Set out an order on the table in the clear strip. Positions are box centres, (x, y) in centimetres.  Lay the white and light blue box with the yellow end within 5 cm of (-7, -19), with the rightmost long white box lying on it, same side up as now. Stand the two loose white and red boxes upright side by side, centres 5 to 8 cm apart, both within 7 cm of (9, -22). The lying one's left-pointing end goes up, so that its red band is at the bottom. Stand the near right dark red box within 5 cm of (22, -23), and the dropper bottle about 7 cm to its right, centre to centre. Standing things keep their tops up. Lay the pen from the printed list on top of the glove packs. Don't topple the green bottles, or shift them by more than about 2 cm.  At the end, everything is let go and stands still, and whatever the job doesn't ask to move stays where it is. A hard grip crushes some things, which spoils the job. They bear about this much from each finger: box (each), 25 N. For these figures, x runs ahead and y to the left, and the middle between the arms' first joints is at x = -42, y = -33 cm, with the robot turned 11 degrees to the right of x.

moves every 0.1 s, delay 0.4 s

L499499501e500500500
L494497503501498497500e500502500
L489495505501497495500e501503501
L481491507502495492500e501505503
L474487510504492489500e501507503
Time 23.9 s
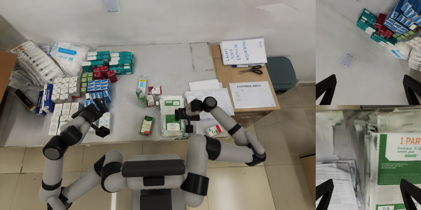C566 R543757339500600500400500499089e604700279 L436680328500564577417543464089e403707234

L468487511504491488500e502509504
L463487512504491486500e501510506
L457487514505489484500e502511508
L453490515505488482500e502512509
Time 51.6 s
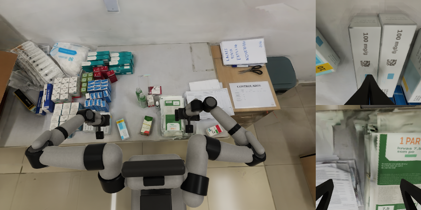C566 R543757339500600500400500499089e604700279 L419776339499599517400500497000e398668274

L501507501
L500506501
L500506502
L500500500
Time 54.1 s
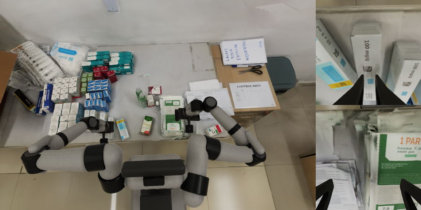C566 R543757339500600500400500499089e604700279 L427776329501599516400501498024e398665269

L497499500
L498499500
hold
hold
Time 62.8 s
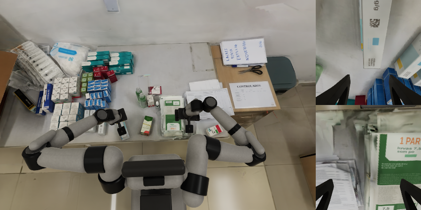C566 R543757339500600500400500499089e604700279 L442760344490597523407499462052e399663274

L495493522504500503500
L495495522504500504506
L493494530506499505506
L492492538507499505500
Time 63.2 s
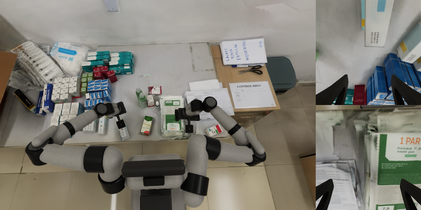C566 R543757339500600500400500499089e604700279 L440758355486595529408498461057e400665278

L495496523504499503500
L495499521504499504507
L493500528506498505507
L492498536508498505500
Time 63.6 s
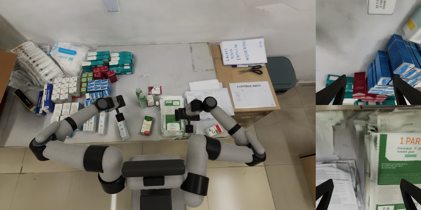C566 R543757339500600500400500499089e604700279 L437755367481591536408496460062e401667282

L496498523505499504500
L496499523504499503500
L493500530506498504500
L491498537508498505500
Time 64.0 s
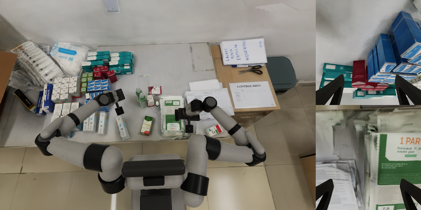C566 R543757339500600500400500499089e604700279 L434755376476587542409495459067e403670286

L498500522504500503500
L499501522504499503500
L495500530506499504500
L494501536506499504500
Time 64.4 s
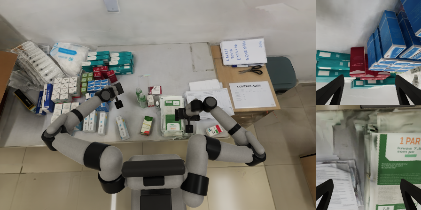C566 R543757339500600500400500499089e604700279 L429754389469581550411492456068e406675292

L499501523504500502500
L500502522504500502500
L496503530505500503500
L495503533505499503500
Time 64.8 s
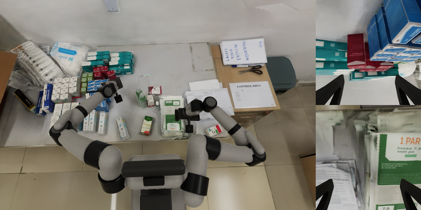C566 R543757339500600500400500499089e604700279 L426754401463575555412491453068e410679298

L501503522
L503506516501501501500
L500507516502500501500
L498507514
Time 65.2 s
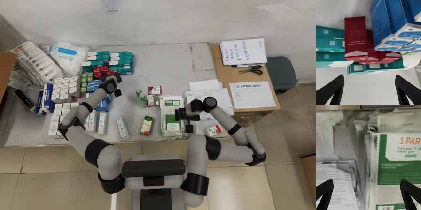C566 R543757339500600500400500499089e604700279 L422754412459569560413490451068e415684304

L500506511501500501500
L501504510
L501504508
L501503507501500500500
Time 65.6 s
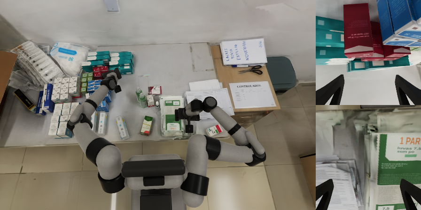C566 R543757339500600500400500499089e604700279 L422756418457567561414490451068e420687308

L501503506
L500504506
L499503507501500501500
L500501504
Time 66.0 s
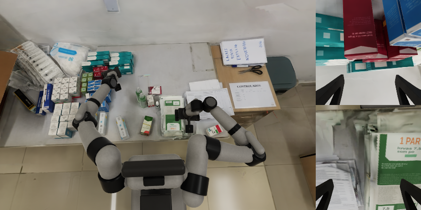C566 R543757339500600500400500499089e604700279 L421758422456565562414489451068e424690311

L503501501
L502500500
hold
hold
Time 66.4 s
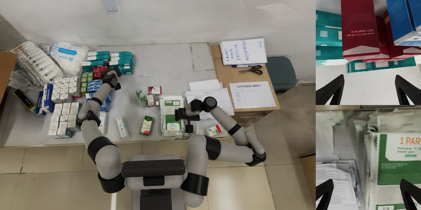C566 R543757339500600500400500499089e604700279 L420759425456564563414489450068e426691312

L502503502
L504507503499501500500
L503518506
L501526508
L501528505
L505524504
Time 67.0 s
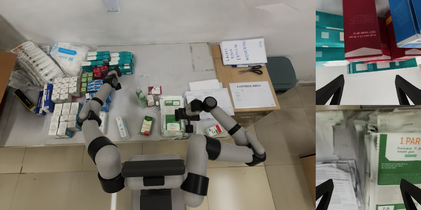C566 R543757339500600500400500499089e604700279 L420759425456563563414489450068e428692313

L506512503499501499495
L507506499498501499495
L504501500499501499494
L502500500500501499494
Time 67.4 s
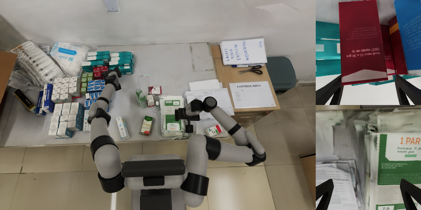C566 R543757339500600500400500499089e604700279 L418767429455563563414489450068e437695317

L502500500500500500494
L501499500500500500494
L499498500500500500494
L499499501500500500494
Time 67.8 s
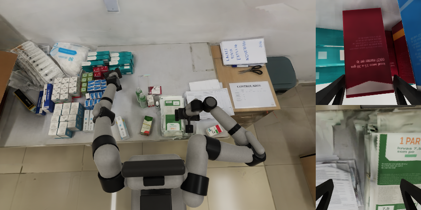C566 R543757339500600500400500499089e604700279 L419770429456564563414489451061e441696319

L498499501500500500494
L500500500500500500494
L502502499499500500494
L500500499500500500494
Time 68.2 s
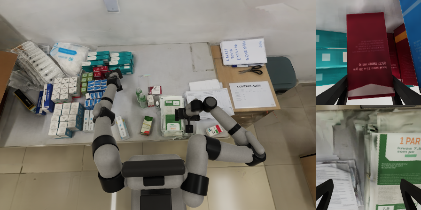C566 R543757339500600500400500499089e604700279 L420770429457564563413489451052e441696319

L500500499500500500494
L499501500500500500494
L499500500500499500495
L501501499500500500495
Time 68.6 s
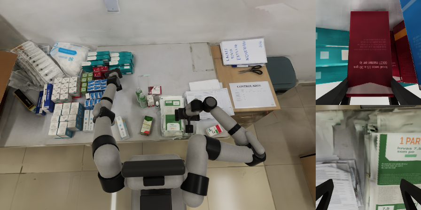C566 R543757339500600500400500499089e604700279 L420770429457565563413489452044e441696319

L502497500500501500507
L499493501
L498485501
L498476501
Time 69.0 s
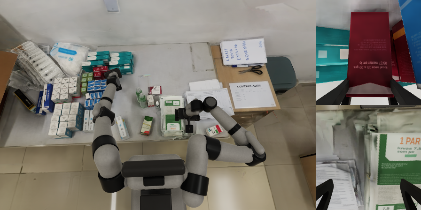C566 R543757339500600500400500499089e604700279 L420770429457564563413489452043e441696319

L494466503
L491463504
L491476502
L495491500
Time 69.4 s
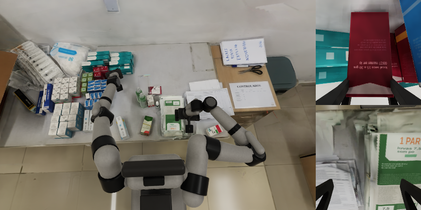C566 R543757339500600500400500499089e604700279 L422768428459566563412490453043e439694318

L498500499
L498502498
L498501499
L498501499
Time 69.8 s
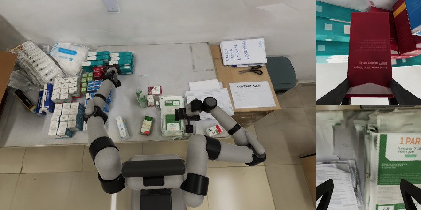C566 R543757339500600500400500499089e604700279 L420757429458564564413491452043e434688317

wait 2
L502494496
L504487494
L509485485
L513484478503500499500
L513490477503501499500
L508499476
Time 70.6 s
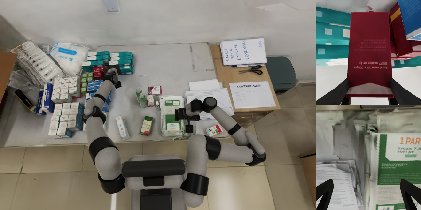C566 R543757339500600500400500499089e604700279 L422758427458566562413489452043e431688315

L511503474502500499500
L516505473
L513513478
L507518484501500499500
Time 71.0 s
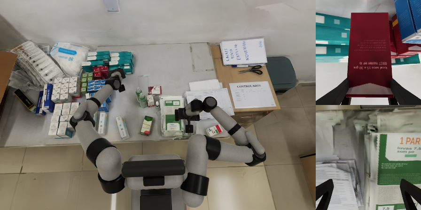C566 R543757339500600500400500499089e604700279 L429755417459565564412490453043e421685309

L506519487
L505515490
L504507496
L503506499
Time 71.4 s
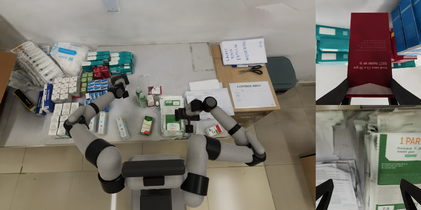C566 R543757339500600500400500499089e604700279 L436759409461564566411492454043e417685305

L502506501
L502508501
L502508502
L502507502
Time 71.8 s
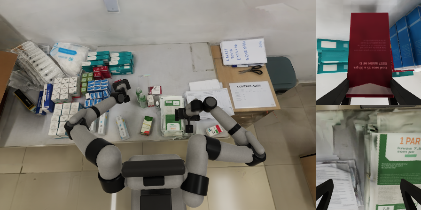C566 R543757339500600500400500499089e604700279 L437765405461564565411492454043e417688304

L502506502
L503506503
L503503503
L503502502
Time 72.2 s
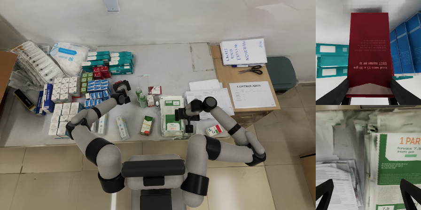C566 R543757339500600500400500499089e604700279 L436769405460565565412491454043e417690304

L504502501
L503501501
L504501501
L503501501
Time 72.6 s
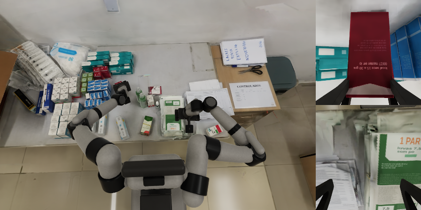C566 R543757339500600500400500499089e604700279 L436770405459564565412491454043e418691305

L503501501
L502501501
L502501500
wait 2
L501501500500500499518
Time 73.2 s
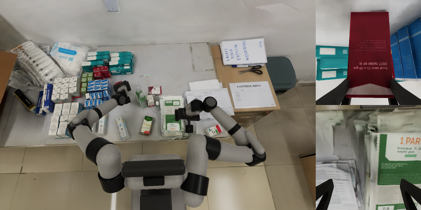C566 R543757339500600500400500499089e604700279 L437770405460564566412492454043e418691305

L501500500500500499518
L500500500500500500511
L499497502
L499497502
L499497501
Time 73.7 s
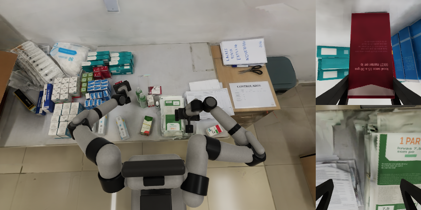C566 R543757339500600500400500499089e604700279 L437771405461564566411493454054e418691305

L501490497
L502482494
L505465486499497499500
L505455478498493499500
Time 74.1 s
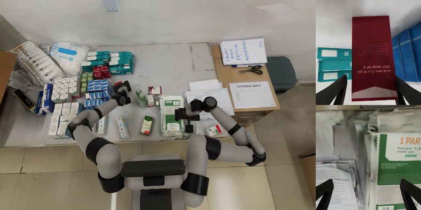C566 R543757339500600500400500499089e604700279 L437771405461565566411493454060e418691304

L508454475496488498500
L509461473494483497500
L512469474494482496505
L514472476495482495505
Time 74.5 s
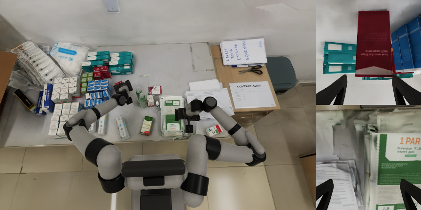C566 R543757339500600500400500499089e604700279 L441762401462567564412494453060e415686303

L518476480495482494505
L522481482495483494500
L529487484495484494500e520490515
L532490485495483494500e525488517
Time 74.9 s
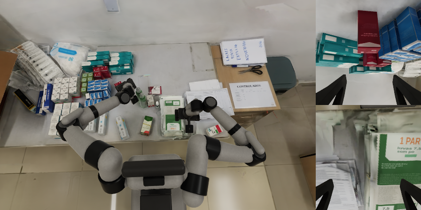C566 R543757339500600500400500499089e604700279 L448747389452575546427495432063e414678302

L532489490497483495500
L533492491497483494500
L533499489496483493500
L533498492498483494500
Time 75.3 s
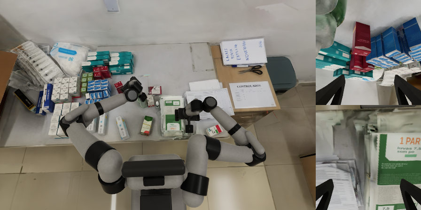C566 R543757339500600500400500499089e604700279 L457742383450581530443496418065e419676306

L533501494498483494500
L532506493498483493500
L529513495498483492500
L527518496498484492500
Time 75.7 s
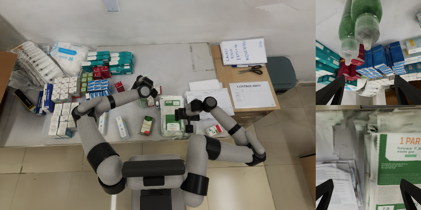C566 R543757339500600500400500499089e604700279 L471740379454588513469498405065e432672314

L524527497498484492500e527514508
L521530497498486492500e525514506
L515522501500490495500
L510519500500493496500
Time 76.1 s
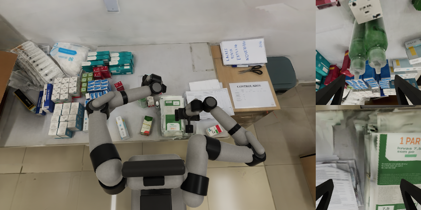C566 R543757339500600500400500499089e604700279 L482743379461592504490500400065e443672318

L508517500501494497500
L505516500500495497500
L505514501500496498500e510501501
L503510502501497499500e510497500
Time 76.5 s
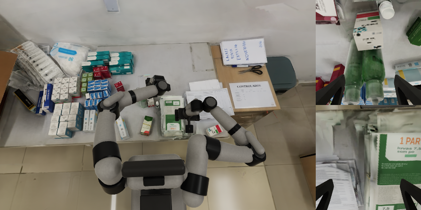C566 R543757339500600500400500499089e604700279 L489754379470595496509498400065e452678321

L503506501501498499500
L503505501
L503507500500497499500
L502509500500497499500
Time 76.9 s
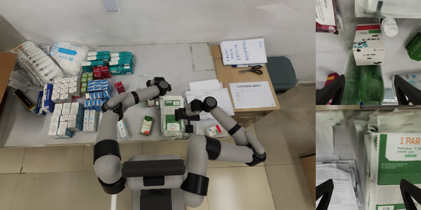C566 R543757339500600500400500499089e604700279 L490760379473596494516498401065e455681321

L502507500
L501503501e503497500
Le503496500
hold
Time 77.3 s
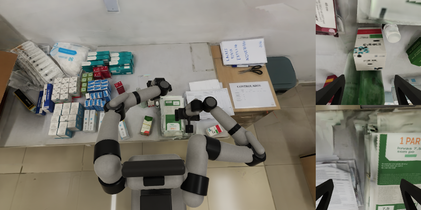C566 R543757339500600500400500499089e604700279 L492762380475597494518499402065e457682321

hold
hold
hold
hold
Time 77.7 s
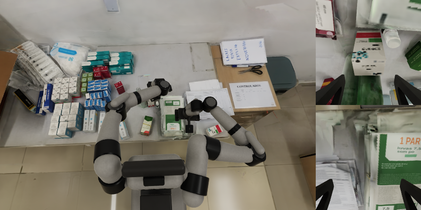C566 R543757339500600500400500499089e604700279 L492763379476597494519498402065e458682322

L498505499500499500500
L497510499
L495522498
L495532498
L497532497
L499525497
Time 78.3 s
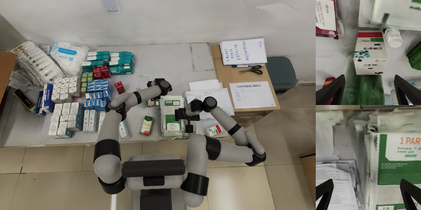C566 R543757339500600500400500499089e604700279 L492764380475597495519500402065e458684321

L501513499500500499495
L501505500500499499495
L500501501500500500494
L500501501500500500494
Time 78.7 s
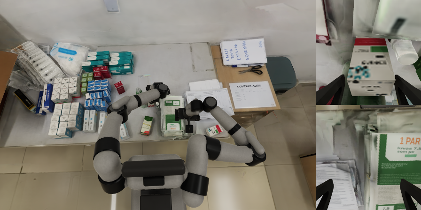C566 R543757339500600500400500499089e604700279 L490774379475597494520499402065e458689321

L500501500500500500494
L500501500500500500494
L500501500500500500494
L500501499500500500494
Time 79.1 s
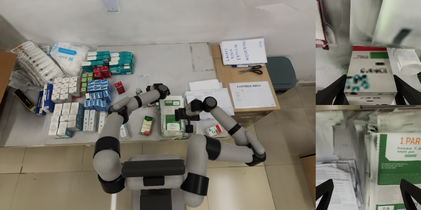C566 R543757339500600500400500499089e604700279 L490776379475597494520499402058e459691321

L500501499500500500494
L500501500500500500495
L499501500500500500495
L500500499500500500507
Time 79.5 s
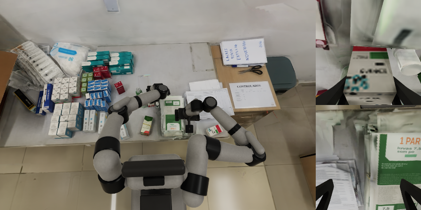C566 R543757339500600500400500499089e604700279 L490776379475597494520499402050e459691321

hold
L499497500
L500494501
L502485502
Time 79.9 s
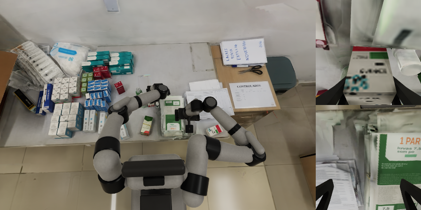C566 R543757339500600500400500499089e604700279 L490776379475597494520499402050e459690321

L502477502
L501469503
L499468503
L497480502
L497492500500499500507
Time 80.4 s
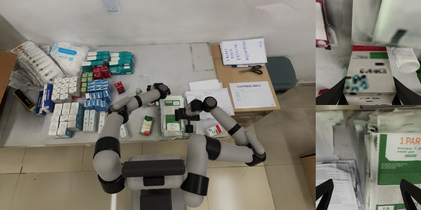C566 R543757339500600500400500499089e604700279 L491772380476597495519500402050e459688321

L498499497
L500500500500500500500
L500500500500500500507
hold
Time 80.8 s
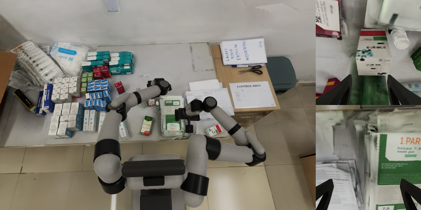C566 R543757339500600500400500499089e604700279 L491764382476597496519501402046e458683322

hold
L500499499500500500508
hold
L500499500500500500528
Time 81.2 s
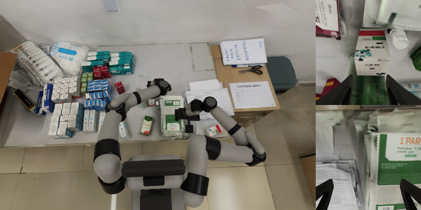C566 R543757339500600500400500499089e604700279 L491764381476597496519500402042e458683322

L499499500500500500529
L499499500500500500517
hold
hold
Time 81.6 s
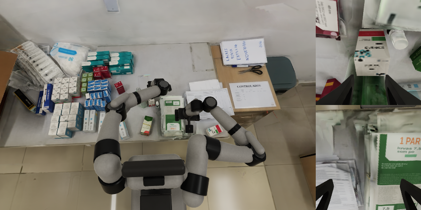C566 R543757339500600500400500499089e604700279 L492764381476597496519500402047e458683322

hold
hold
L501504498499500501500
L503507497
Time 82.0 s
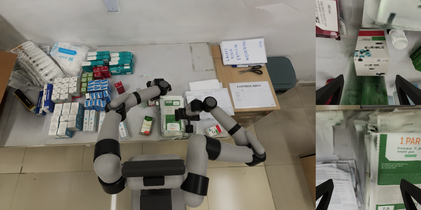C566 R543757339500600500400500499089e604700279 L491764381476597496518500402068e458684321

L501518498
L500528497
L498528498
L499523499
L503511501500500499495
L504503501500500499495
L503500502500501500493
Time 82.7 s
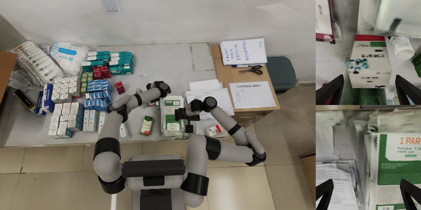C566 R543757339500600500400500499089e604700279 L490773379474596494520499402068e459688321

L502500502500501500493
L502499501500501500493
L503499501500501500493
L502500500500501500493
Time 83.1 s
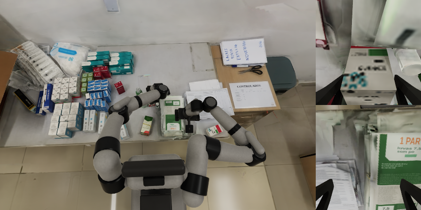C566 R543757339500600500400500499089e604700279 L490776380475597494520499402062e459691321

L501500500500500500493
L500500500500500500493
L500500500500500500493
L500500500500500500495
